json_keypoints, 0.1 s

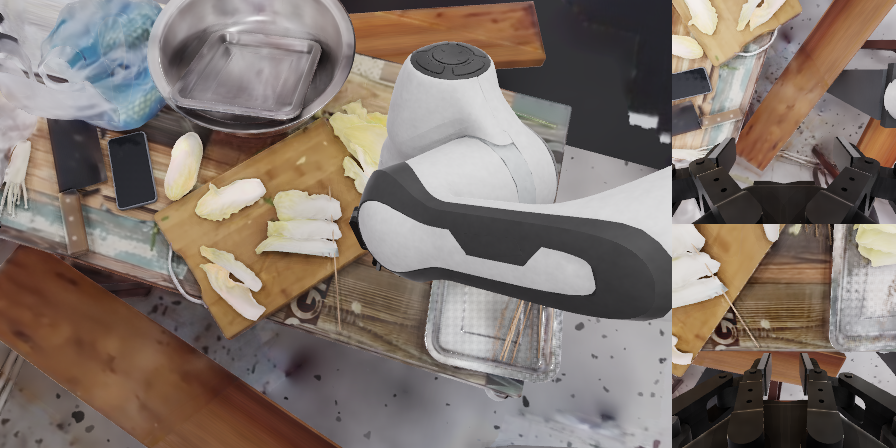R 344 -76 171, -25 9 -96, -37 -93 1, 26. L 331 377 326, 1 0 -100, -100 1 -1, 85. Camera 130 21 869, 37 -3 -93, -9 -100 0
{"right": {"points": [374.1, -86.4, 286.9, 352.8, -54.3, 171.0, 335.9, -97.4, 171.4]}, "left": {"points": [329.8, 376.1, 446.3, 278.3, 377.4, 325.9, 383.2, 376.1, 326.7]}}

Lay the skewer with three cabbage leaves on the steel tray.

{"right": {"points": [389.0, -43.5, 253.2, 355.3, -12.5, 139.9, 345.0, -57.5, 140.1]}}
